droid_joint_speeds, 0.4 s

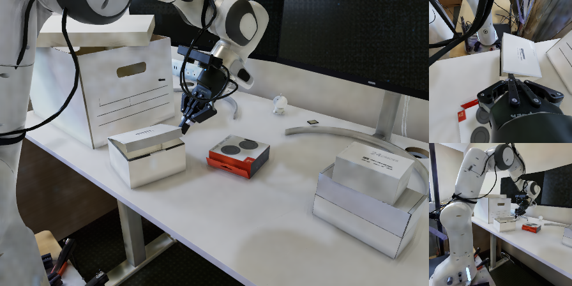R joints -18 20 27 -99 3 76 18, 443 87 103, -66 7 -74, 11 99 0, 0. Camera -13 -528 472, 59 65 -48, 74 -67 0

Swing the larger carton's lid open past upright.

[0.00, 0.00, 0.00, 0.00, 0.00, 0.00, 0.00, 1.00]
